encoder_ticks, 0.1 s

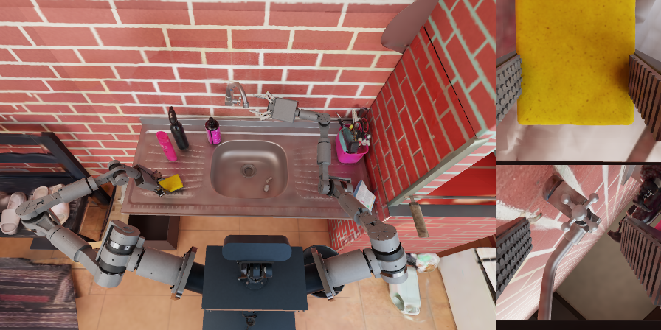R joints -39 98 123 -56 68 76 65, 709 -5 282, 36 92 -14, -76 20 -62, 61. L joints 53 30 -44 -112 -82 58 10, 402 415 35, 16 -32 -93, -89 -46 0, 62. Camera -137 24 1246, 48 0 -88, 1 -100 1
1607,3158,3446,1416,2823,2911,2784,61,2650,2384,1543,771,1118,2710,2163,62

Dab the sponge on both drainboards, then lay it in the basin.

1603,3159,3448,1416,2824,2909,2782,63,2669,2405,1560,789,1151,2681,2165,58
